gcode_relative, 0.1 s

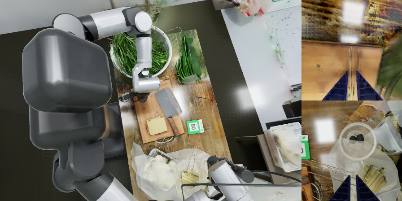R 463 -367 217, 21 -1 -98, -6 -100 0, 11. L 195 105 35, -20 14 -97, -19 97 17, 15. Camera 212 -190 1057, 5 23 -97, 98 -19 0

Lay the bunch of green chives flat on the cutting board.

T1 G91 G1 X0.0 Y0.0 Z0.0 A0.0 B0.0 C0.0 S10.1
T2 G91 G1 X0.0 Y0.0 Z0.0 A0.0 B0.0 C0.0 S15.4
